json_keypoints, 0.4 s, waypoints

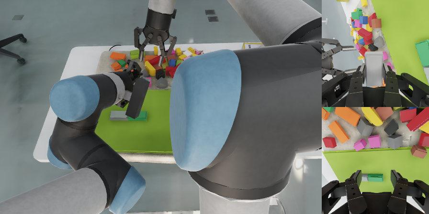R 614 41 149, -33 24 -91, -18 -97 -19, 54. L 503 80 161, 71 -26 -65, -56 35 -75, 30. Camera 86 -6 625, 57 2 -82, 0 -100 -3
{"right": {"points": [652.9, 12.0, 258.8, 620.5, 76.4, 156.0, 607.0, 5.0, 142.2]}, "left": {"points": [417.1, 111.4, 238.8, 488.9, 88.8, 142.1, 516.6, 71.4, 179.6]}}

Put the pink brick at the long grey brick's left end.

{"right": {"points": [634.7, 63.0, 212.6, 633.6, 91.7, 92.7, 634.8, 34.8, 92.6]}, "left": {"points": [438.0, 113.4, 236.5, 478.4, 104.2, 123.5, 496.0, 99.5, 131.9]}}
